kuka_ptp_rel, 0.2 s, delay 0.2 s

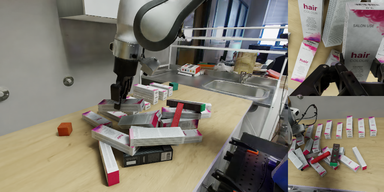R joints 10 7 15 -127 -5 144 1, 534 243 141, 17 7 -98, -44 90 -2, 45. Camera 135 569 365, 62 -70 -35, -75 -66 2

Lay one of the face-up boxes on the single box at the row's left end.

PTP_REL {A1 2.98, A2 6.61, A3 -3.87, A4 5.88, A5 -3.55, A6 2.91, A7 8.77}
GRIP(6.0)
